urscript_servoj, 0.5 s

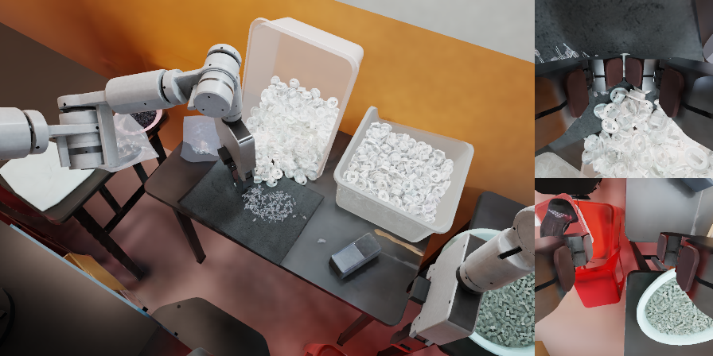R joints 4 32 7 -107 95 98 -43, 364 -436 123, 1 0 -100, 100 -1 1, 101. L joints -142 -103 151 -72 -41 107 144, 524 91 23, 0 -1 -100, 55 84 -1, 12. Camera 75 -252 932, 47 26 -85, 49 -87 0
servoj([0.0633, 0.5517, 0.1181, -1.8597, 1.6503, 1.7144, -0.7484]) # right
rq_move(0) # right
servoj([-2.4864, -1.8041, 2.6357, -1.2569, -0.7106, 1.8658, 2.5158]) # left
rq_move(225) # left

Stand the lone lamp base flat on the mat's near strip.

servoj([-2.4332, -1.8306, 2.5725, -1.2928, -0.6212, 1.9272, 2.0244]) # left
rq_move(226) # left
